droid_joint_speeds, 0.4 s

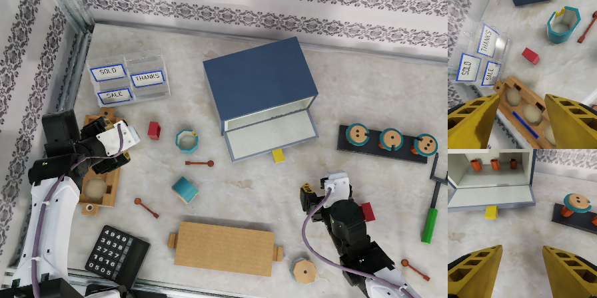R joints 32 85 33 14 11 10, 341 -137 77, 76 22 -61, 28 -96 1, 57. L joints 18 92 65 -35 20 71, 383 372 121, 52 -18 -83, -75 -56 -35, 64. Camera 188 83 946, 24 3 -97, 13 -99 0

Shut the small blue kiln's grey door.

[0.21, 0.32, 0.28, 0.04, 0.00, 0.00, 0.38, 0.02, 0.19, 0.33, -0.38, -0.11, 0.37, 0.31]
